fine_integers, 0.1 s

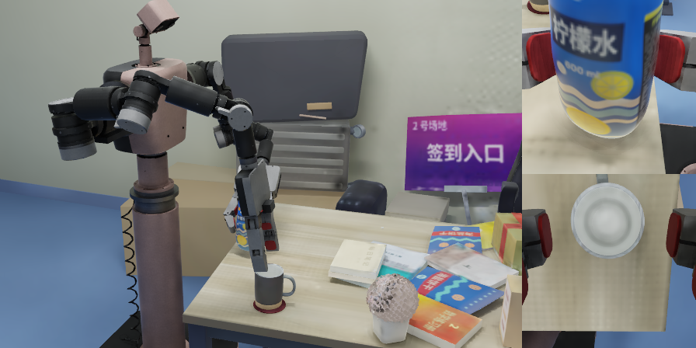R 501 -276 145, 18 1 -98, 5 -100 0, 106. L 345 -39 95, 12 -86 -50, -99 -11 -5, 55. Camera 993 -1679 931, -32 88 -34, 94 34 0
50078,-27559,14458,-31200,-757,-2851,10588,34543,-3875,9532,16814,-15408,10158,5547

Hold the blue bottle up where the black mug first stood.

50092,-27562,14459,-31200,-759,-2857,10595,35276,-4464,9833,16888,-15638,10226,421
